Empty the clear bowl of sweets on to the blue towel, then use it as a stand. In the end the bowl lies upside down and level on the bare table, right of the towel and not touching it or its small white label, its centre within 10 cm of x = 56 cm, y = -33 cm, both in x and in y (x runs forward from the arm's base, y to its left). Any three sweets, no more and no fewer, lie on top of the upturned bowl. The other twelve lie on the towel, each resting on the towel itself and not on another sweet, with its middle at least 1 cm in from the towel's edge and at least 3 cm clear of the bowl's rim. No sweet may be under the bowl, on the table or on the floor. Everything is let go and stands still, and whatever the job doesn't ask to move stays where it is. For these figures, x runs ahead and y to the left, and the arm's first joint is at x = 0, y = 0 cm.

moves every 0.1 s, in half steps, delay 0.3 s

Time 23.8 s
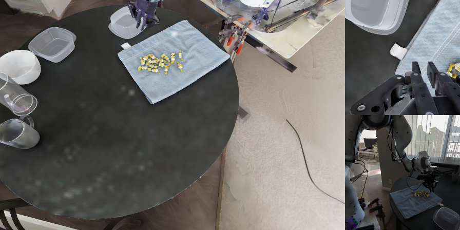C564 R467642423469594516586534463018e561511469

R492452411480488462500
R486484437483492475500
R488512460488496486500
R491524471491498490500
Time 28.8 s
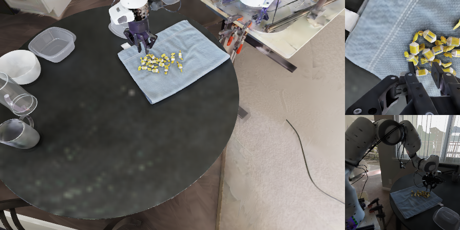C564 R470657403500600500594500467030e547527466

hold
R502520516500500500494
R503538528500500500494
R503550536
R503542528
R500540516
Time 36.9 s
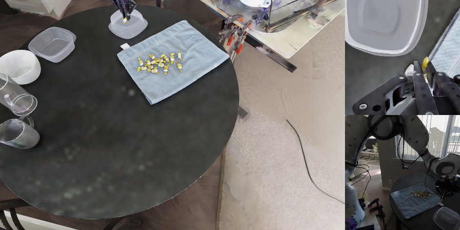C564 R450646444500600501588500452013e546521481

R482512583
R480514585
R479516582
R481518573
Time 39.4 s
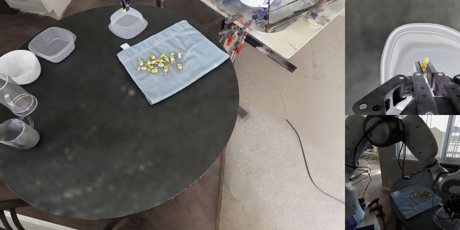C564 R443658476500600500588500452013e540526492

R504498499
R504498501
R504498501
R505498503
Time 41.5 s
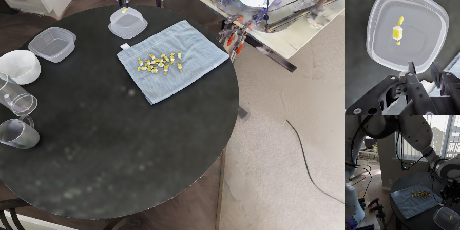C564 R446642458500600498593499464030e546519488

R544518421505476503500
R539520418503476503500
R523514445501482506500
R521518443501482506500
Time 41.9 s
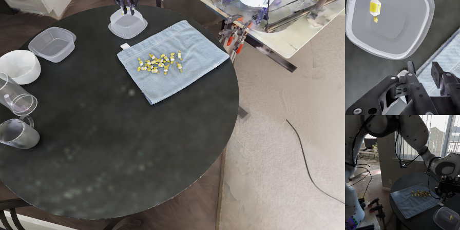C564 R454644446502600499597498475030e548518485

R520524439501482506500
R523528426501478506500
R516526440500484506500
R516526434500482506500
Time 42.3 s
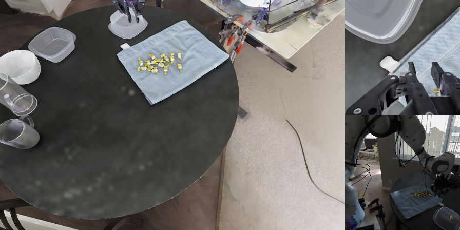C564 R459645436503600500599497485030e548518481

R515526430500482506500
R519528421500478506500
R513524437500484506500
R512524431500482506500
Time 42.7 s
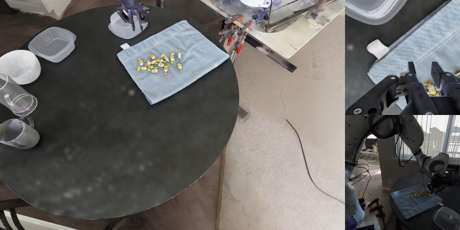C564 R464648426503600500600497494030e548519478

R510526425500482506500
R509526419500480506500
R503524431500484506500
R500524436500484506500
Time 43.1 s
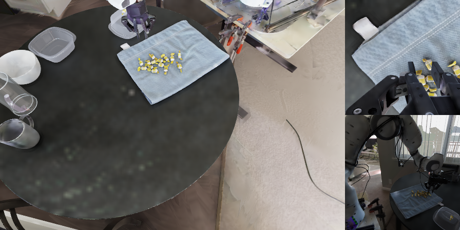C564 R469651417503600500600497503030e548521474

R497522445498486507500
R496520450498488507500
R495518454497490505500
R494516458499492504500
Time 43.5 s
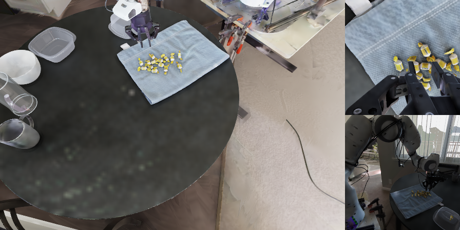C564 R473653407502600501599498511030e548523470

R491516463499492504500
R492514467500492506500
R492514469499494504500
R493514471499494504500
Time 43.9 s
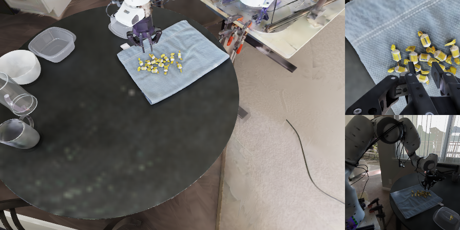C564 R474655402502600500599498516030e547524468

R493514471499494504500
R492512475499496504500
R491510480499496504500
R488508484
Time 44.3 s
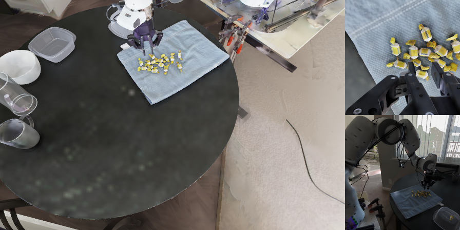C564 R475655399502600500598498519030e547525467

R486508487
R486508487
R489508488
R489508488
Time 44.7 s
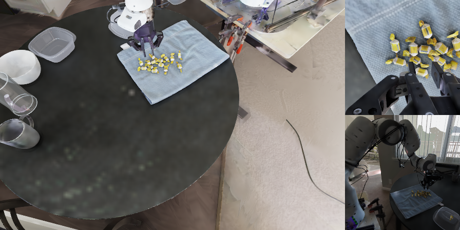C564 R476656398502600500598498520030e547526466

R492508492
R493504496
R494502501
R497500503
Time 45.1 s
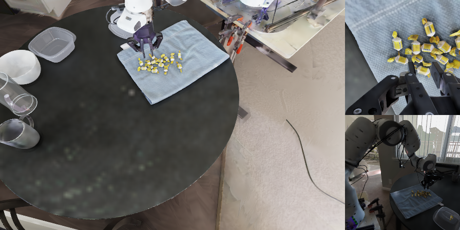C564 R475656397501600499598499521030e547527466

R499498502
hold
hold
hold
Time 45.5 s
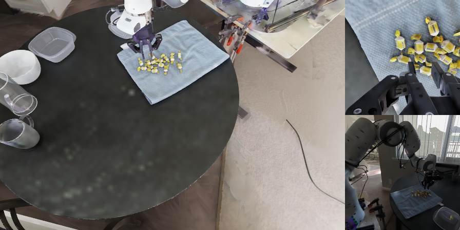C564 R474657396500600499598500521030e546527465

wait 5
R499512519502486500494
R494524534502472500494
R494538549502460500500
R495546555500454498500
R499538544498464499500
R502540526495478497500
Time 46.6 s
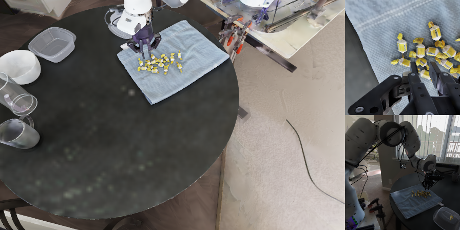C564 R473658398499600501596500528024e546528466

R508538508495488497500
R512538497495492497500
R511536495498494499500
R509532494498494499500
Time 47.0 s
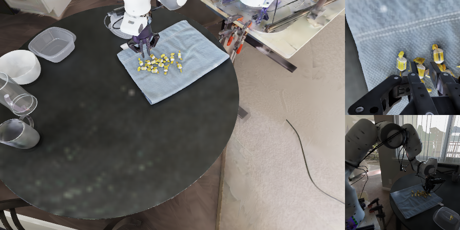C564 R471664405499600502591500541024e544530467

R507528494498494499500
R505520495
R504518491
R505516488
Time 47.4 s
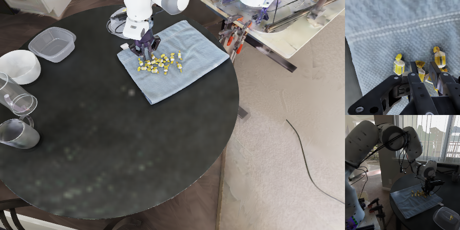C564 R472668405499600501590500543024e542532467

R504516484
R503514487
R500512490
R496508493
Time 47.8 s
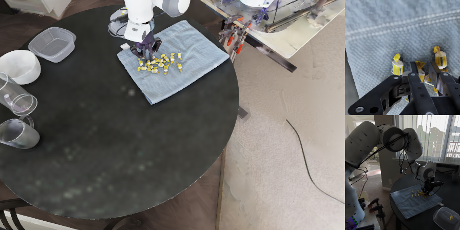C564 R473670404500600501590500543024e542533467

R497508495
R497508495
R497508495
R497506495
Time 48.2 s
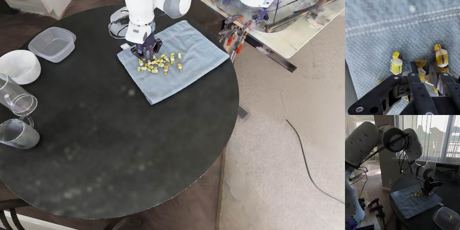C564 R474671403500600501590500544024e542533466

R497504497
R499502496
hold
hold
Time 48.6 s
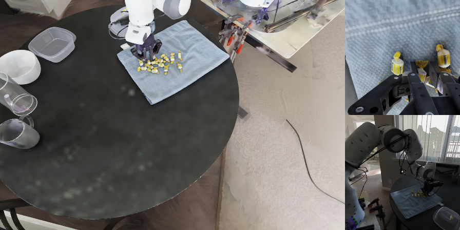C564 R473672403500600501590500544024e541534466

hold
hold
hold
R502498500500500500477
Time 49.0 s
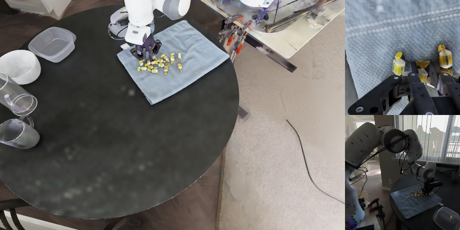C564 R473672403500600501590500544024e541534466

R502498500500502500477
R500498502500502500480
R500498502500502500484
R500464502500502500484
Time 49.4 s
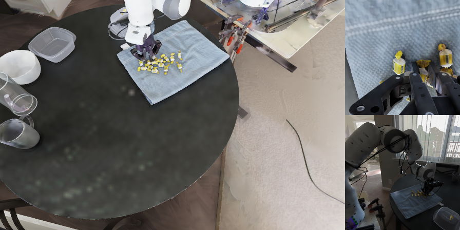C564 R473672403500600501589500545018e541534466

R500430502500502500484
R492422508500516500490
R488422517501530498490
R489434530502542493490
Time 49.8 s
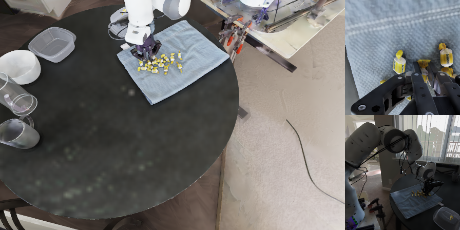C564 R473671402499600500589501545016e541534466

R487444532502550493490
R485452533502552493490
R485454533502554493490
R485454531502554493490
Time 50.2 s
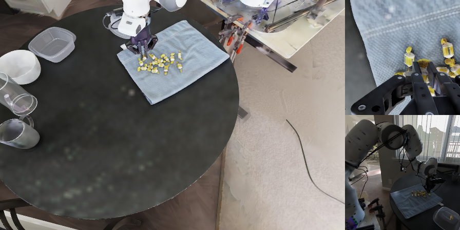C564 R469662402497600499594503535016e543530467

R485452529502554493490
R485450529504554493490
R486450526504554493490
R485450524504554493490
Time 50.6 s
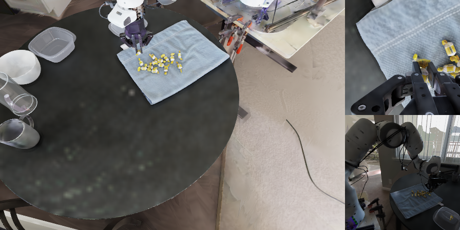C564 R464658405497600498599503511016e544529468

R487450522502554493490
R496460517502540493490
R505470513503526495490
R515480511505516495490
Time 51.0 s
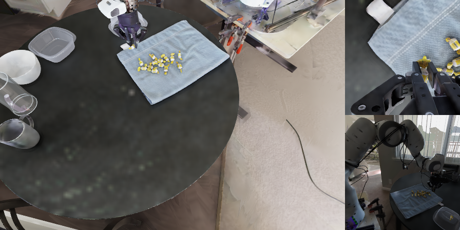C564 R459653408497600499599502487016e544528469

R518484508504512493490
R518484508504510493490
R517484510504508493490
R513484509503506495490
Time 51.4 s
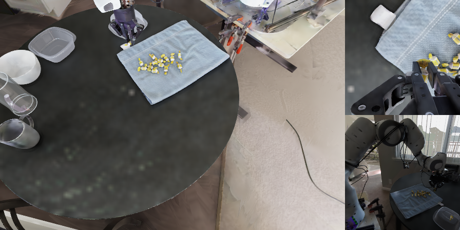C564 R457650408497600498597503476016e545527469

R510488506
R507494504
R505500503
R505504503
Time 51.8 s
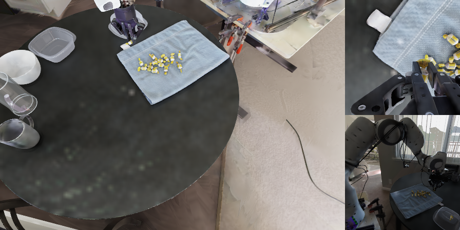C564 R458649409499600500596501473016e546527468

R503506503
R502504501
R502504501
hold
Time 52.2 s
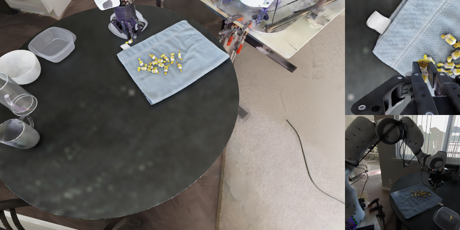C564 R459648409500600500596500473016e546526468

hold
hold
hold
hold
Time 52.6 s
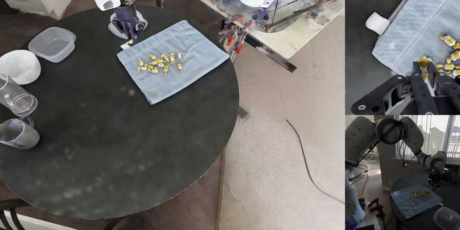C564 R459648410500600501596500473016e546526468

R495500528498502500490
R492502558498506500490
R488502585499508502490
R489500573499506502490
R492498576497506503490
R494498576496504501490
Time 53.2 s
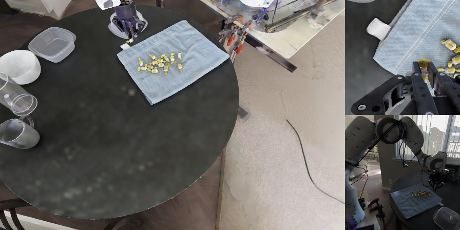C564 R459649414501600501596500470016e546525469

R494498584496504501490
R494498567
R493498570497502503490
R491498572497504503490
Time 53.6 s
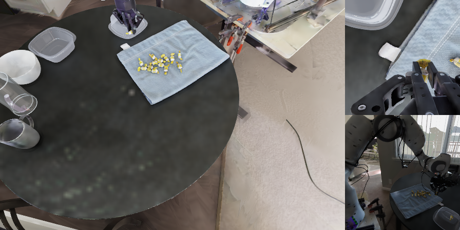C564 R457649426501600502594500465016e547523473

R492498582497504503490
R494498565
R493498570495502503490
R491498572495504503490
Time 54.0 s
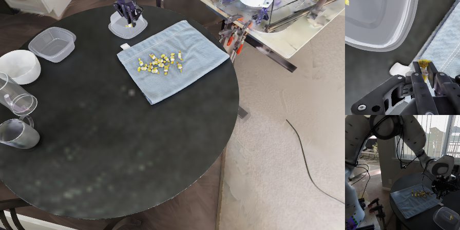C564 R456650438501600502592500461016e547521477

R490498583497504503490
R491498564
R490498566497502503490
R489498565497502503490
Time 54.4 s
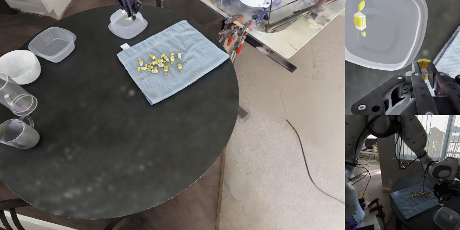C564 R455650450501600502590500456016e547519482

R490498566497502503490
R489498565497502503490
R492498541
R493510522
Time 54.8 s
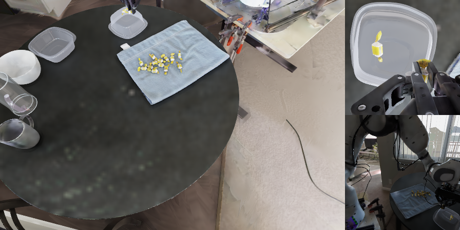C564 R454650461501600502588500452016e547518485

R496520507497496503490
R496528501497494503490
R492530502497494503490
R488532503497494503490
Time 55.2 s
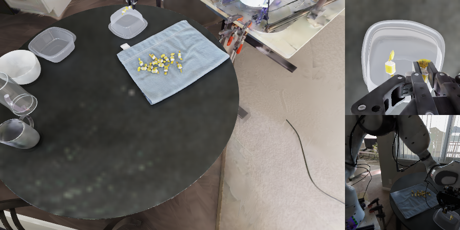C564 R453651469501600502587500450016e547518488

R486532503497494503490
R484532502497494503490
R484532502497494503490
R484530500497494503490
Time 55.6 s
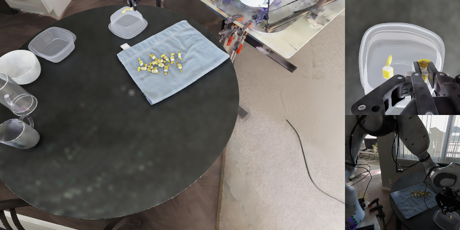C564 R454653469501600502587500450016e547518488

R484524500497494503490
R483518498497494503490
R483514498497494505490
R483512496497494505490
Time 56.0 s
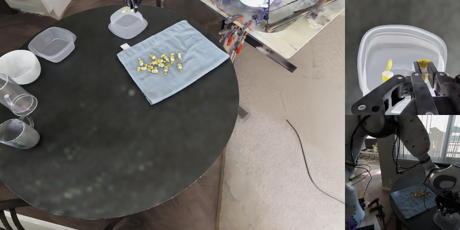C564 R454656470502600502587499450016e546519488

R483512498497494503490
R487512497
R489508497
R488504495
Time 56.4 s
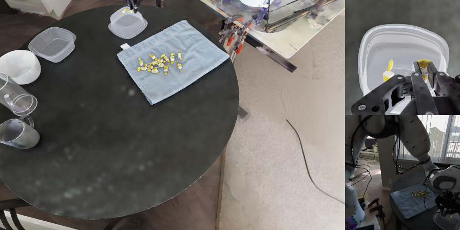C564 R454657470501600501587500451016e545520488

R490500492
R494498493
R497498497
hold
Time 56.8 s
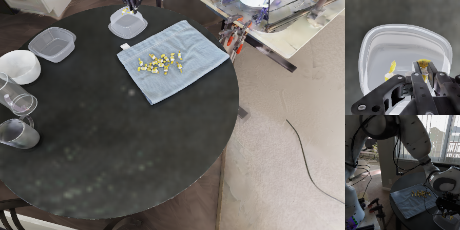C564 R453658471500600501588500452016e544521488

hold
hold
R504500501
R504500499
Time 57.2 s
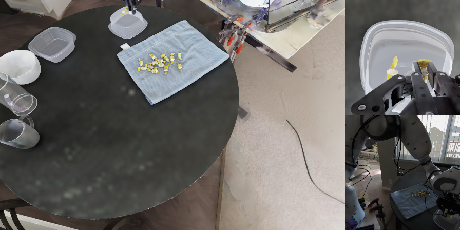C564 R452658470500600500588500452016e544521488

R504500499
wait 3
R504498501500500500514
R504496501500500500513
R504472501500500500513
R504448501500500500505
R516420467500510500500
R531398434500520500500
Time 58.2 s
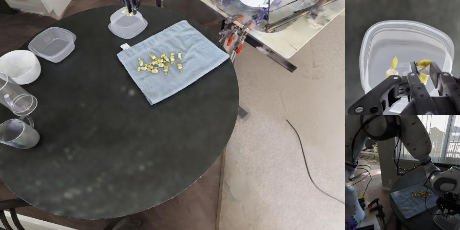C564 R452658470500600500588500452025e544521488

R542404413502528500500
R550422405504532499500
R553444415504530499500
R555476424504530499500
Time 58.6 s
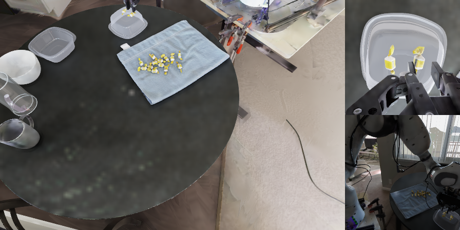C564 R452650465500600499586499449030e547518487

R553498431504532499500
R553512431504534501500
R540510453504526501500
R535514450503526503500
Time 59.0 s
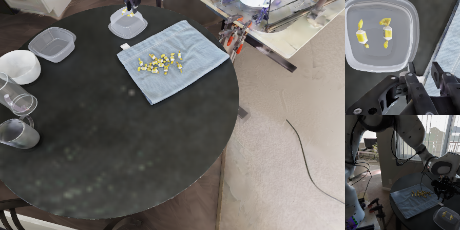C564 R457643449500600499579499438030e552514482

R530518445503528505500
R531522434503532505500
R522520447501526506500
R522524441501526506500
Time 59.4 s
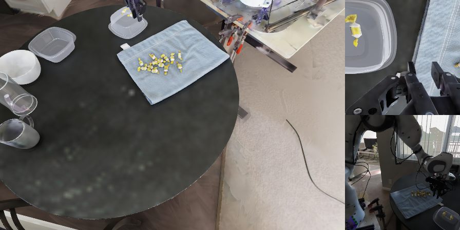C564 R463645439502600499571498430030e553514478

R520526439502528508500
R521528429502532508500
R515524443502526508500
R514524439501526506500
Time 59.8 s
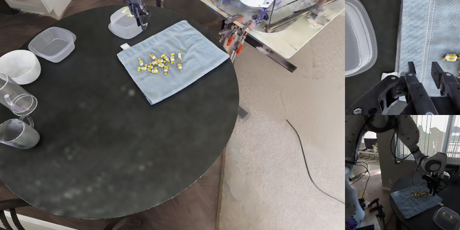C564 R468647429503600499563498422030e554515474

R513524435501528506500
R511524429502530508500
R505522439502524508500
R502522444502522508500
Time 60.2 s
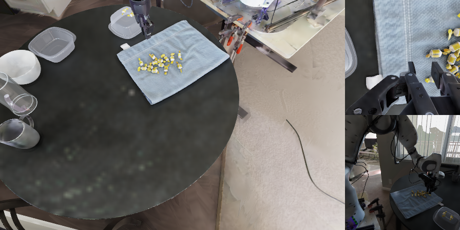C564 R473651419503600499554498416030e555517469

R498520451502522508500
R496518458502520508500
R495516462502518508500
R494512468500516506500
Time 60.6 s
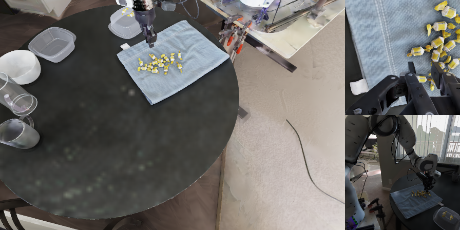C564 R477653409503600500545498411030e555519464

R493510473500514506500
R490510478500512508500
R491510480502512508500
R493510479502512508500
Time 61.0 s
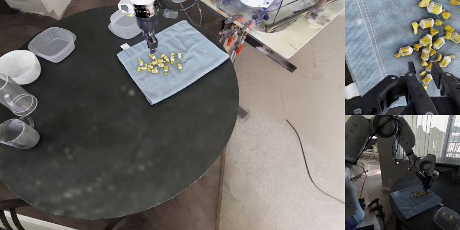C564 R479655404503600500540499408030e555521461

R492510477502512508500
R492508484502510508500
R489506488501508506500
R486504495501508506500
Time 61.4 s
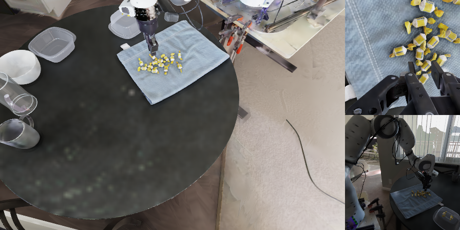C564 R479656401503600500537499407030e555522460

R487504497501506506500
R487502499501506506500
R489502499501506506500
R491502496501504506500
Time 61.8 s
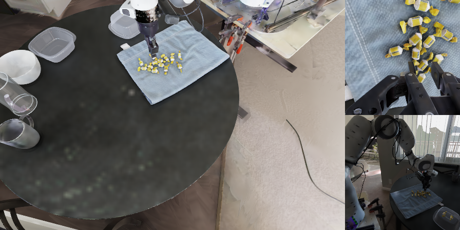C564 R480656400503600500535499406030e555522458

R493502496
R497502497
hold
hold
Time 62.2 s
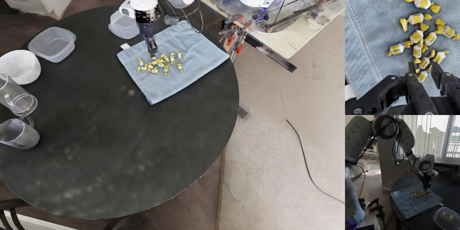C564 R479656400501600500533500406030e555523458

R499500504
hold
hold
hold
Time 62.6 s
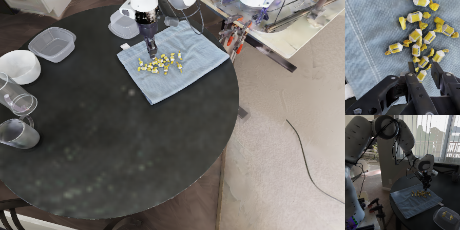C564 R478657399500600500533500406030e556523457

hold
R507524504500504500494
R512542505500508500494
R514552507500510500500
R514554507500508500500
R512548505
